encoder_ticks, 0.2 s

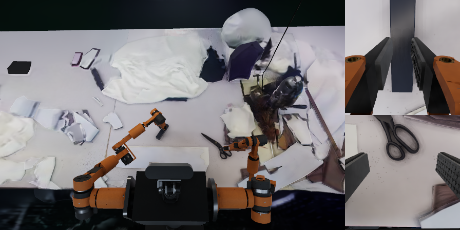R joints 121 -67 -84 -117 30 134 9, 367 -393 169, 24 3 -97, 0 -100 -3, 72. L joints -129 -101 141 -62 -20 86 -20, 591 91 66, 16 -9 -98, -51 -86 0, 21. Camera -143 -28 1472, 52 2 -85, 0 -100 -2
3428,1281,1095,718,2390,3575,2146,72,578,901,3657,1339,1816,3025,1818,21

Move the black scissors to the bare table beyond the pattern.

3433,1282,1088,728,2391,3573,2137,72,577,901,3657,1339,1816,3025,1818,23
